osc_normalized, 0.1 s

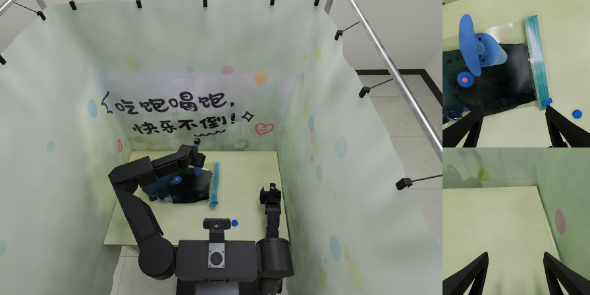R 413 -265 123, 89 -5 -45, -5 -100 0, 60. L 504 127 244, 19 -13 -97, -27 -96 8, 69. Camera -154 -36 1358, 56 2 -83, 1 -100 -2

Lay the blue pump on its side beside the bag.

[0.000, 0.000, 0.000, 0.000, 0.000, 0.000, -0.20, 0.072, 0.009, 0.050, 0.024, 0.069, 0.025, -0.48]
